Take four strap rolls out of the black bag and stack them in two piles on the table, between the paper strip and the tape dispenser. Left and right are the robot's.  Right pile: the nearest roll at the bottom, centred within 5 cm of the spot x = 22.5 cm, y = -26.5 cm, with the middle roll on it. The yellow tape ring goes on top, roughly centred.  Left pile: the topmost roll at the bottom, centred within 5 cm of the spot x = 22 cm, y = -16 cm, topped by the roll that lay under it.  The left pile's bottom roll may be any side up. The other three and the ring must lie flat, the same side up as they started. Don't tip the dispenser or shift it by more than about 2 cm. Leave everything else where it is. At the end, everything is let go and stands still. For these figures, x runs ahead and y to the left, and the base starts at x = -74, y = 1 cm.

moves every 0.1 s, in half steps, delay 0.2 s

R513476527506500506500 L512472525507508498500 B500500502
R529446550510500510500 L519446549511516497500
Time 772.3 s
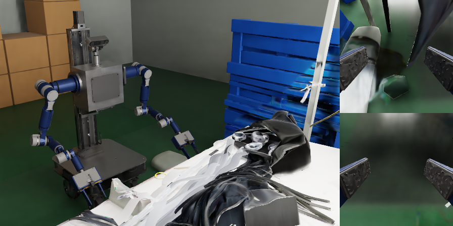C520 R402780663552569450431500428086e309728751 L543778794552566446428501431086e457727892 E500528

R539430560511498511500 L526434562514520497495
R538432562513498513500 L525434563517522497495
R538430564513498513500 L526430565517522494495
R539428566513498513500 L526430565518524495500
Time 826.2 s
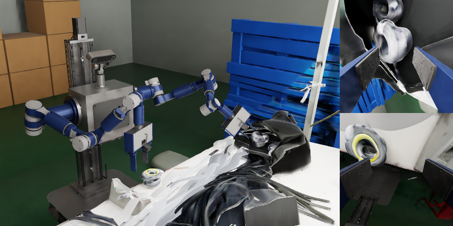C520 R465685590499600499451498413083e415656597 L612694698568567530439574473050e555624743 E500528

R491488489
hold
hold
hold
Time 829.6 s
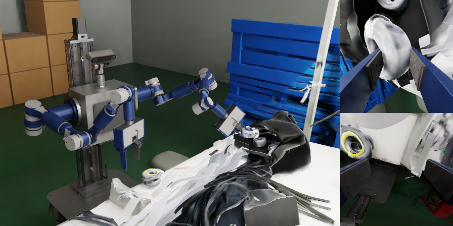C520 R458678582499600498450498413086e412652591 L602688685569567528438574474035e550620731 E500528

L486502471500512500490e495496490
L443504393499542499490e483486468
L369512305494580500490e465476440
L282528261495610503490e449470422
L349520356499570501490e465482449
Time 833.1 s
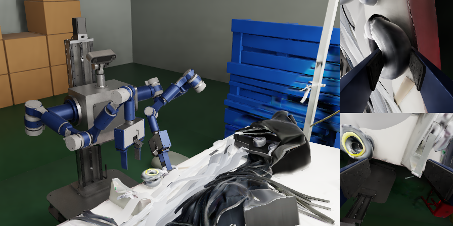C520 R459678583499600498451498413086e412652591 L498714631530578445462563568035e528614701 E500528

L499498501
L499498501
hold
L499496501500500500506
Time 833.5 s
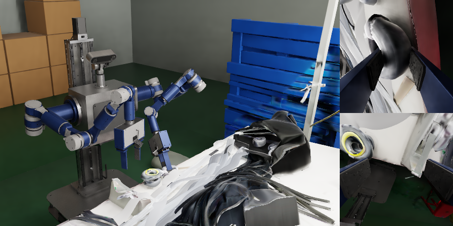C520 R459678583499600498451498413086e412652591 L498714631530578445462563568035e528614701 E500528

L500492503
L500492500500500500514
L500492500500500500513
L494476513500500500505
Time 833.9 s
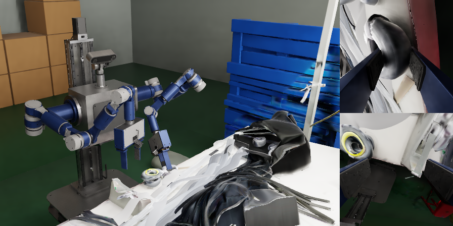C520 R459678583499600498451498413086e412652591 L498713632530578445462563568039e527613701 E500528

L486458525
L510442522500500500512
L536432517500500500512
L556422515499500499530
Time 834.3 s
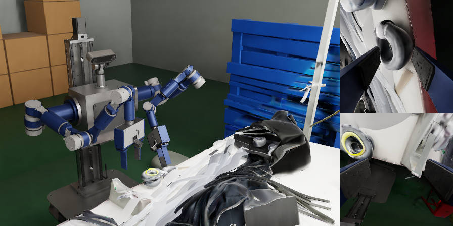C520 R459678583499600498451498413086e412652591 L497707635530578445462562568052e528608705 E500528

L566414516497500500527
L542448511499498501508
L511484502
hold
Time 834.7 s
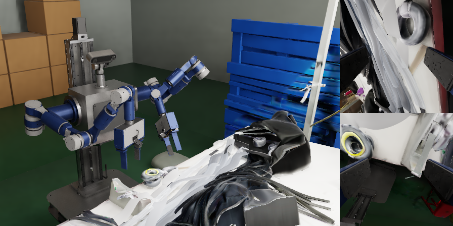C520 R459678583499600498451498413086e412652591 L508691638531578445463563568086e534600720 E500528

hold
hold
L507500498e501502499
L528500490503496497500e503506497
L556498480504490493500e505510491
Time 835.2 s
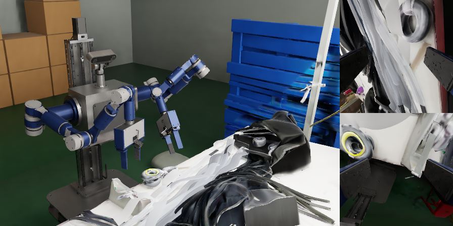C520 R459678583499600498451498413086e412652591 L508691639530578445462563568086e534600722 E500528

L582500477508486488500e507516490
L608502479512482487500e511520488
L632504485516478485500e512524487
L651510499520476483500e515528486
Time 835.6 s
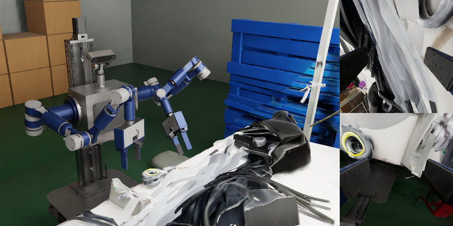C520 R459678583499600498451498413086e412652591 L522690634540578451461562568086e536602721 E500528

L665514517525474485500e515532486
L673516535529472486500e516536485
L674518557533470487500e515538484
L667522580539470489500e515540484
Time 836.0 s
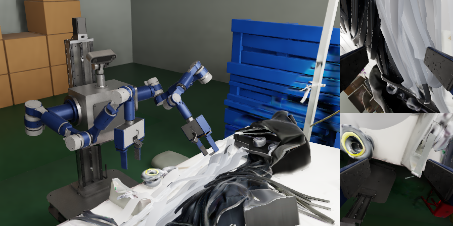C520 R459678583499600498451498413086e412652591 L555692635556578473457556571086e538608718 E500528

L658520599541470494500e513542485
L643516613540472498500e514542488
L623512621538474502500e514540491
L603508625539474505500e512540489
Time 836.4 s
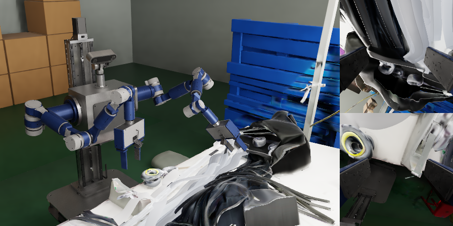C520 R459678583499600498451498413086e412652591 L590695653564577508445538574086e541616715 E500528

L586504623534476507500e509540490
L567502617530478508500e510536492
L549498604526480510500e507534493
L536496586522484509500e505528494
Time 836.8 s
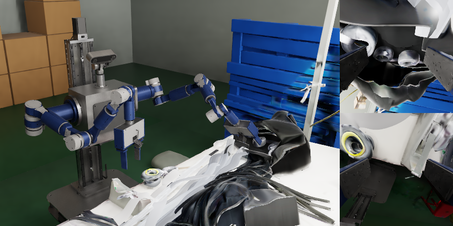C520 R459678583499600498451498413086e412652591 L612696679557572539431516570086e544624713 E500528

L524496570516488506500e505522497
L515496552510490507500e503516500
L509496529504494504500e501510499
L502500510e500504500
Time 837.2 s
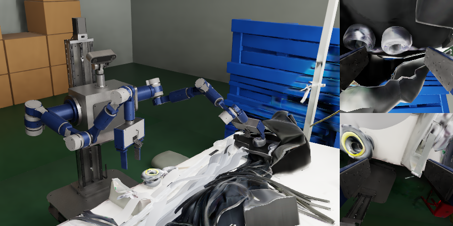C520 R459678583499600498451498413086e412652591 L619695696547569555423502564086e545629712 E500528

hold
hold
hold
hold
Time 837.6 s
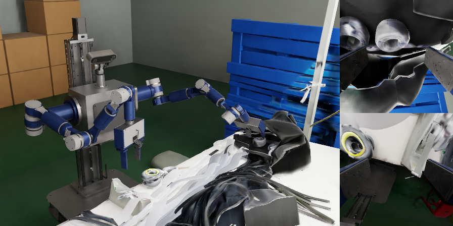C520 R459678583499600498451498413086e412652591 L620695699545568557422500562086e545631712 E500528

L505510507
L511518512
L512522514
L512522514
L512522514
L511520512
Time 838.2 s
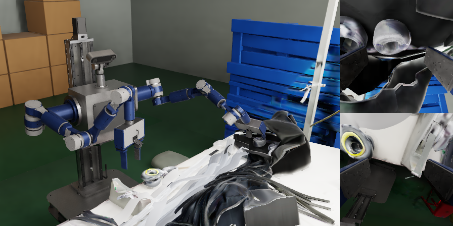C520 R459678583499600498451498413086e412652591 L621698701545569557422500562086e546632714 E500528

L511520515
L512520516
L512518516e504514501
L512518516
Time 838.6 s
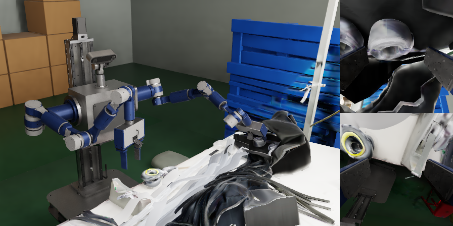C520 R459678583499600498451498413086e412652591 L624703703545569557422500562086e548634715 E500528

L512518516e503516503
L512518516
L506510508500498500460e500512497
L501504501500498500460e498508493
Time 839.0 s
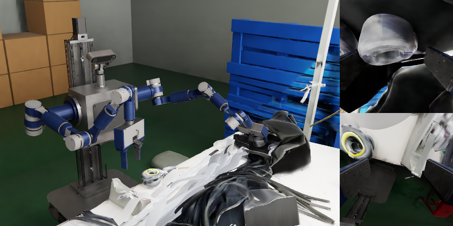C520 R459678583499600498451498413086e412652591 L626706707545569557422500562086e549636717 E500528

L500502500501500501460
L500500500501500501460
L500500500500500500460
L494492495
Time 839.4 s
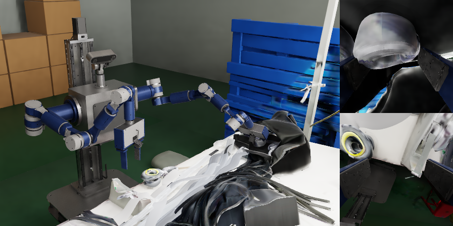C520 R459678583499600498451498413086e412652591 L627707708545569558421500562066e549637717 E500528

L489484488
L467462462
L443442438
L435434428
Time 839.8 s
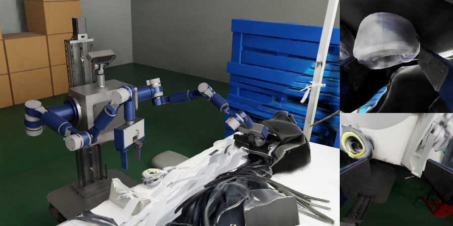C520 R459678583499600498451498413086e412652591 L625705706544568558421499561066e548636715 E500528

L437434430
L464462459
L491490486
hold
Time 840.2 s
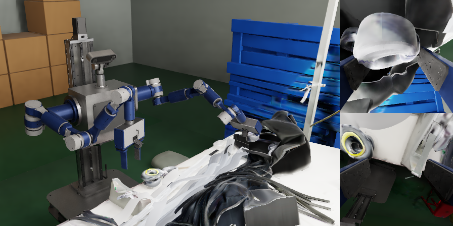C520 R458678583499600498451498413086e412652591 L612693692545568558421499562066e542630708 E500528

hold
hold
hold
L497500492500502500490e499498499
